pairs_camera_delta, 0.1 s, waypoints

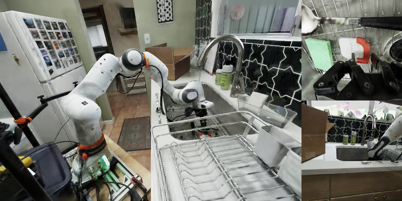R 363 207 895, 24 97 9, 28 -16 95, 43. Camera 682, -13 -89 -44

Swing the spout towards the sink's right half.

position x=-14 y=-78 z=-11 rotation rx=-0.8 ry=+3.0 rz=-9.0 grip=-9
